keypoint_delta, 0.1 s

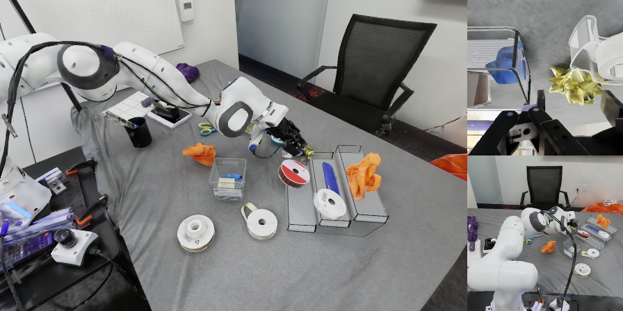R 203 561 618, 69 71 -15, 20 1 98, 61. Camera 599, -5 68 73, 100 8 0

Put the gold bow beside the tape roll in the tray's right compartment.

R509505505499499503498499494
